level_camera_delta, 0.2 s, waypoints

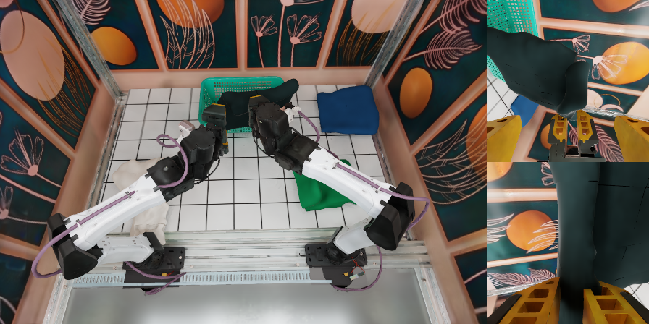R 30 598 535, -24 22 95, 6 98 -21, 15. L -62 593 464, 28 21 94, -3 -97 22, 78. Camera 946, -1 87 49, 100 1 0

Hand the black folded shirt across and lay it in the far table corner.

R500500500500500500485 L516501536502502499501
